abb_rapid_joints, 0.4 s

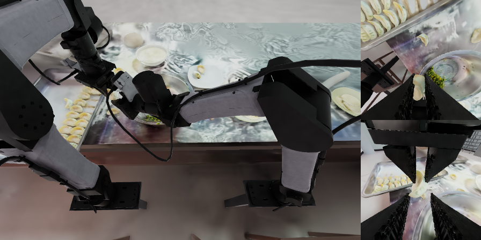R joints 62 119 77 25 -2 -1, 281 252 153, 43 85 -30, 89 -45 1, 42. L joints 1 97 90 -84 0 -61, 299 288 167, -2 0 -100, 88 -47 -2, 20. Camera -59 51 541, 54 -2 -84, -2 -100 1
T_ROB_R: MoveAbsJ [61.6,119.4,76.5,25.4,-2.0,-0.8], vmax, fine, tool0;
T_ROB_R: g_MoveTo 42.0;
T_ROB_L: MoveAbsJ [1.1,97.3,90.4,-84.1,0.0,-61.0], vmax, fine, tool0;
T_ROB_L: g_MoveTo 20.2;

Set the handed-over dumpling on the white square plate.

T_ROB_R: MoveAbsJ [62.3,120.2,79.2,25.4,0.4,0.4], vmax, fine, tool0;
T_ROB_R: g_MoveTo 43.0;
T_ROB_L: MoveAbsJ [1.1,97.3,90.6,-84.2,0.0,-61.0], vmax, fine, tool0;
T_ROB_L: g_MoveTo 17.4;
